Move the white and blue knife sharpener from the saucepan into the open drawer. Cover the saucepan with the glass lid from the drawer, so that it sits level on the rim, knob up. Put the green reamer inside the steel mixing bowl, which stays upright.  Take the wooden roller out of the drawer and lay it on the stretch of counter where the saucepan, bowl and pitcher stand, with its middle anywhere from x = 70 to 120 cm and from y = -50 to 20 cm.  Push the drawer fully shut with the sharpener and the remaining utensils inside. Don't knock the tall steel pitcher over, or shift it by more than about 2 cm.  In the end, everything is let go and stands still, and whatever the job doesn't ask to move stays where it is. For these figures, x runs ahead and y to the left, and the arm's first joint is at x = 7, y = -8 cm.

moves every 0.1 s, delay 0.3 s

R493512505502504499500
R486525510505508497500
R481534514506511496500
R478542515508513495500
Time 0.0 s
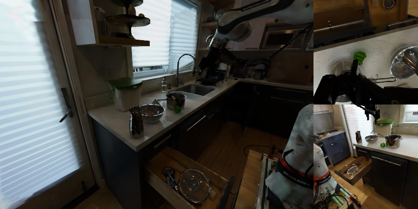C523 R572540443467595498425473439089e648477338

R478544516508514494500
R479544517509514494500
R480543517509514494500
R481542518509514495500
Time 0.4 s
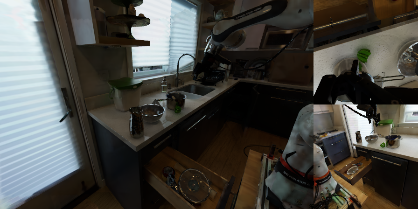C523 R565552448472596508417480448089e644476340

R481541518509515495500
R481541519509515495500
R481542519509515495500
R481542519509514495500
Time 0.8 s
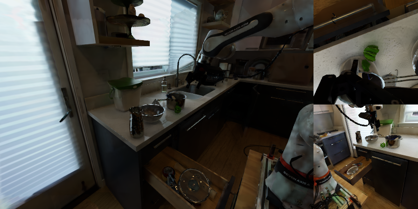C523 R559563452477596517411487457089e639477344

R481542520509514495500
R482540520509514496500
R483535519508513497500
R485528517507511497500
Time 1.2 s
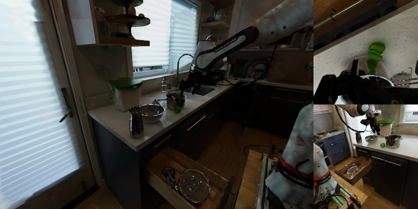C523 R552577457487595529405496470089e631478350

R487521516506509498500
R488515516505507499500
R488512514505506499500
R490509512504505499500
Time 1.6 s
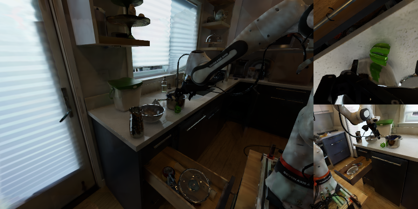C523 R548586459493594534402500479089e626480355

R490508510504504499500
R490507509503504499500
R491507509503503500500
R492507509503503500500
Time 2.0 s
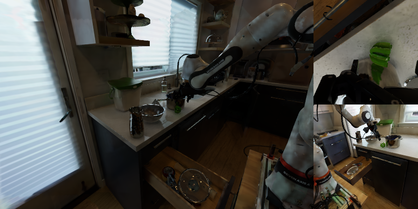C523 R546589462496593537401502484089e622482358

R493506508503503500500
R494504507503502500500
R495501506
R496499506
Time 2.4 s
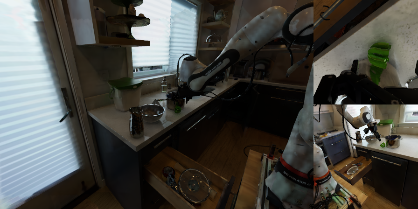C523 R545592463498592539401503487089e620483360

R497498505
R498498505
R498499505
R498500504
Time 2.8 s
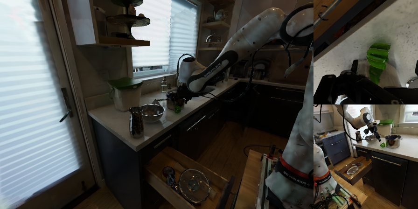C523 R544592463498592539401503488089e619483361

R499500503
R500500502
hold
hold
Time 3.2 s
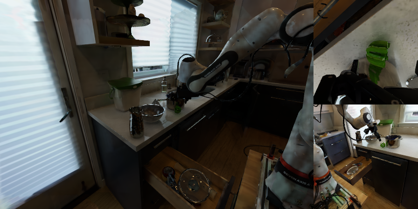C523 R543592464498591540401503488089e619483361

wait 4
R501512508
R502525516
R502533522
R501542525
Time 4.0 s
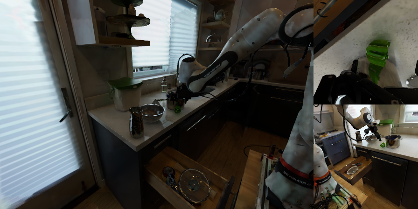C523 R544592465498591541401503488089e618484362

R499545526
R498540522
R497531518
R497522514
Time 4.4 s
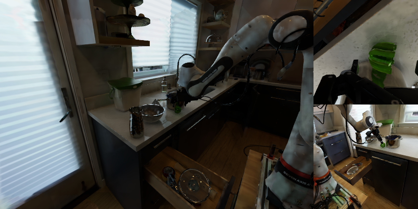C523 R545602470498591541401503488089e614487367

R498511510
R499504507
R500500504
R500498503
